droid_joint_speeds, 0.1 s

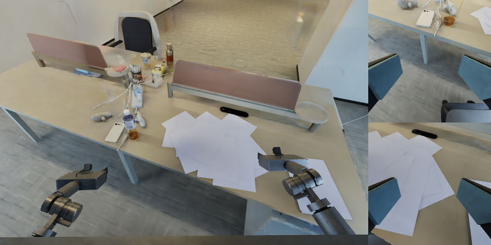R joints 110 -89 72 78 -10 -52 -158, 530 -401 155, 73 -1 -68, 0 -100 2, 82. L joints -79 -91 106 -99 21 43 -25, 480 402 112, 75 1 -67, 2 -100 1, 82. Torso joints 119. Base. Camera 71 3 846, 70 -1 -71, -1 -100 1

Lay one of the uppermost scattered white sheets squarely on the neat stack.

[0.00, 0.00, 0.00, 0.00, 0.00, 0.00, 0.00, 0.00, 0.00, 0.00, 0.00, 0.00, 0.00, 0.00, 0.00, 0.00, 0.000, 0.050, -0.005, 0.09]
